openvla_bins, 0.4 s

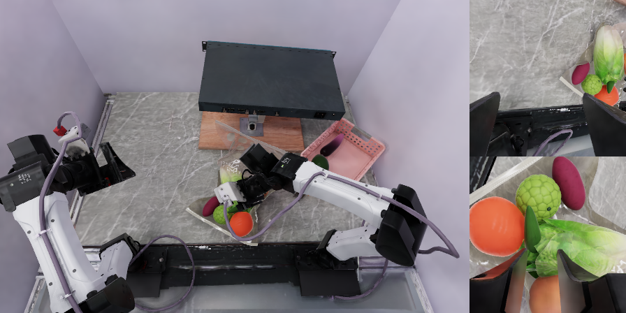R 15 138 766, -61 53 59, -45 -84 29, 32. L -315 55 654, 24 -18 95, 90 -32 -29, 88. Camera 855, 2 -52 -86

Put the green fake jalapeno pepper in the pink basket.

116 150 142 127 128 127 83 128 128 128 128 128 128 254
